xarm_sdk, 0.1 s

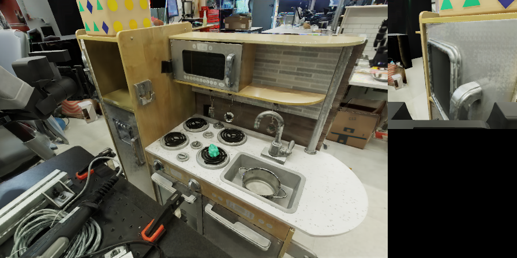R 435 362 356, 78 62 -3, 62 -78 1, 37. Camera 194 -328 580, 63 55 -54, 64 -77 -4
arm.set_servo_cartesian([434.6, 361.8, 355.9, 160.2, -88.4, 58.4])
arm.set_gripper_position(427)

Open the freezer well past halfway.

arm.set_servo_cartesian([408.6, 365.7, 369.9, 259.8, -89.3, -50.6])
arm.set_gripper_position(419)
